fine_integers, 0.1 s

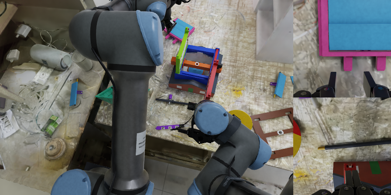R 375 -63 159, 42 -3 -90, 8 100 0, 2. L 816 180 78, 7 -4 -100, -50 -87 1, 34. Camera 91 7 885, 36 21 -91, 23 -96 -13
37457,-6343,15938,1141,26995,-214,208,81608,17987,7770,30100,-7972,1168,3386

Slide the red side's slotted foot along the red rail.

37480,-6314,15917,1138,26987,-224,195,81689,17934,7583,30135,-8111,1223,3398
